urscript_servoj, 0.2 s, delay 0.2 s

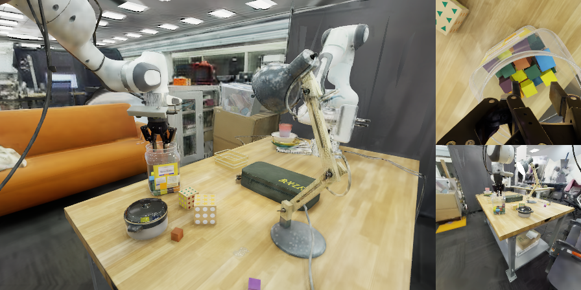R joints 11 42 -4 -81 4 124 -13, 727 104 176, 1 2 -100, -30 95 1, 38. Camera 143 -477 440, 84 46 -29, 49 -87 1
servoj([0.1910, 0.7412, -0.0729, -1.4087, 0.0737, 2.1688, -0.2306])
rq_move(143)

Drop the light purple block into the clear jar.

servoj([0.1973, 0.7207, -0.0752, -1.4161, 0.0521, 2.1444, -0.2047])
rq_move(144)
